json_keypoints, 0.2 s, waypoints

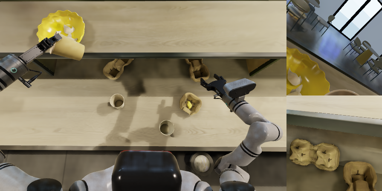R 431 -316 183, 79 24 -56, 30 -95 2, 64. L 459 269 445, 84 -44 -32, -13 -74 66, 3. Camera 143 -10 858, 29 1 -96, 1 -100 -1
{"right": {"points": [335.9, -344.1, 250.9, 418.3, -275.7, 182.4, 443.5, -356.0, 184.1]}, "left": {"points": [358.5, 321.4, 483.9, 457.9, 260.8, 452.7, 460.8, 277.5, 437.6]}}

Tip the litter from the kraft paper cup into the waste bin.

{"left": {"points": [418.2, 307.6, 493.6, 524.3, 253.3, 476.1, 525.8, 265.7, 459.4]}}
